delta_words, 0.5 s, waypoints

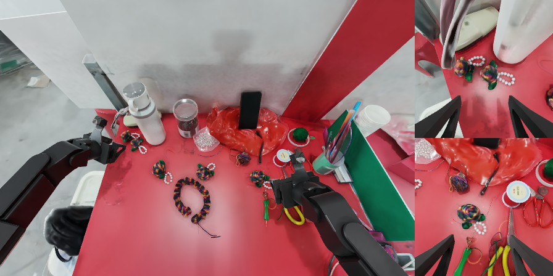R 221 546 167, -15 79 60, 97 0 24, 69. L -327 573 304, 27 76 58, 91 0 -42, 59. Base. Camera 662, -1 87 50, 100 1 0

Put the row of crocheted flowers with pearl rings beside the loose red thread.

R right 31 up 27 near 28 tipaway 0 open 31 L left 33 down 20 away 46 tipnear 1 cw 5 tipleft 1 open 1 B500500498
